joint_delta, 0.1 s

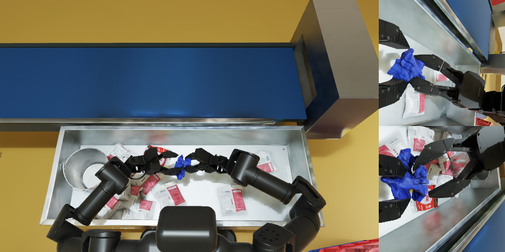R joints -40 -49 61 -118 -44 44 17, 411 4 265, 21 67 -71, 96 -29 0, 39. L joints -12 47 -28 -118 23 36 -40, 407 46 287, 26 -77 -58, -95 -31 0, 59. Camera 24 -20 1510, 43 1 -90, 0 -100 -1

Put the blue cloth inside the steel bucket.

R501501499498498501501461 L502499503499502499500459
